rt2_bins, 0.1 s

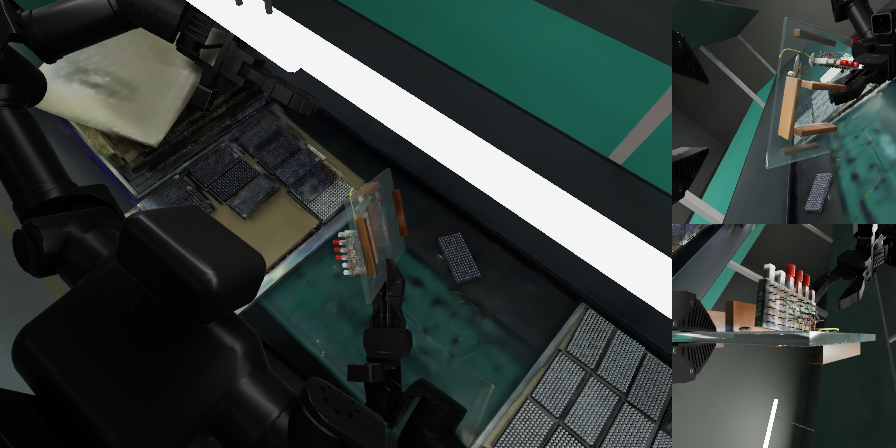R 345 -134 247, 76 59 27, 46 -78 42, 9. L 446 128 433, 22 -93 -30, 65 37 -67, 59. Camera 16 -266 1030, 38 30 -87, 62 -79 0

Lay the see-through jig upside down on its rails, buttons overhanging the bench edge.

0 124 126 126 122 125 130 255 128 128 128 128 128 128 113
